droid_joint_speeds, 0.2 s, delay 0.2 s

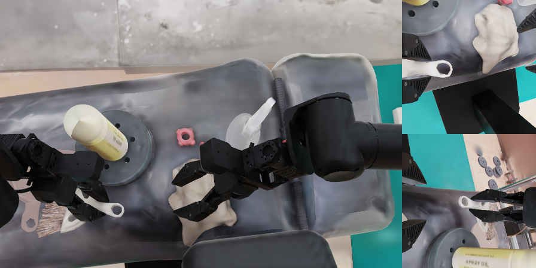R joints -50 -48 70 -136 -74 52 5, 212 78 169, -17 73 -66, 96 -4 -28, 56. L joints -30 86 -50 -133 16 28 -74, 216 248 132, -31 -31 -90, -93 28 23, 24. Camera 147 43 1085, 20 -2 -98, -12 -99 0

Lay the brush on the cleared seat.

[0.01, 0.00, 0.00, 0.00, 0.00, 0.00, 0.00, 0.48, 0.15, -0.64, 0.33, -0.40, 0.00, 1.30, 0.12, 1.00]
